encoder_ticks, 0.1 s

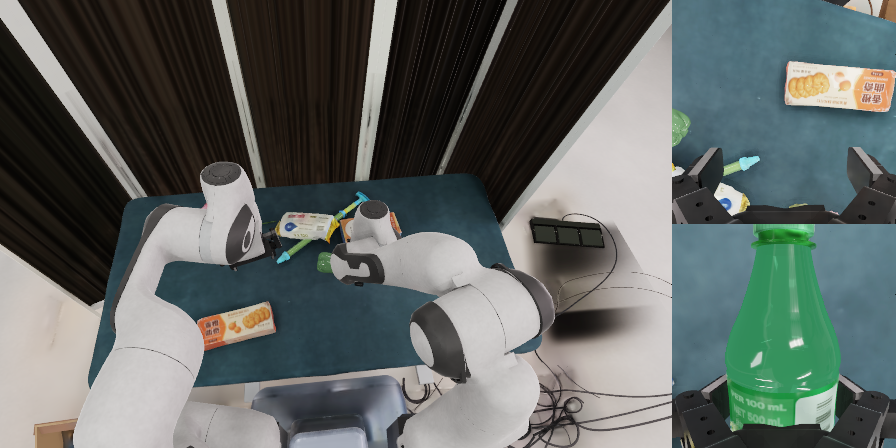R joints 15 7 4 -139 4 147 70, 465 -81 113, 0 5 -100, -99 17 1, 53. L joints -9 -33 1 -139 0 106 108, 375 200 361, 0 0 -100, -32 95 0, 85. Camera -83 17 1212, 55 -2 -83, -3 -100 1
2223,2128,2090,467,2095,3716,2849,53,1951,1675,2055,464,2052,3259,3279,85

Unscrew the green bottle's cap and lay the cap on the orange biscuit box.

2206,2078,2090,450,2250,3689,2908,14,1951,1675,2055,464,2052,3259,3279,85
